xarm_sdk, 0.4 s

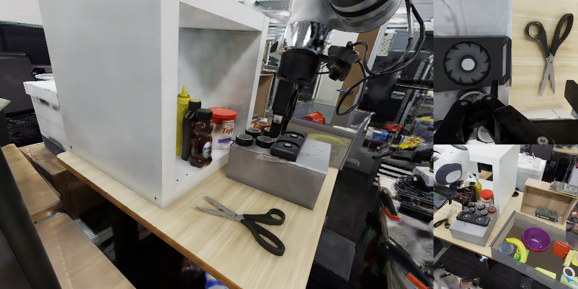R 419 141 162, -1 29 -96, -8 95 29, 75. Camera 310 588 313, 46 -79 -40, -84 -54 10
arm.set_servo_cartesian([419.4, 140.9, 162.2, 163.3, 0.7, -175.1])
arm.set_gripper_position(731)

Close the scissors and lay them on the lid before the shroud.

arm.set_servo_cartesian([400.7, 243.2, 140.7, 177.3, 0.2, -170.7])
arm.set_gripper_position(730)
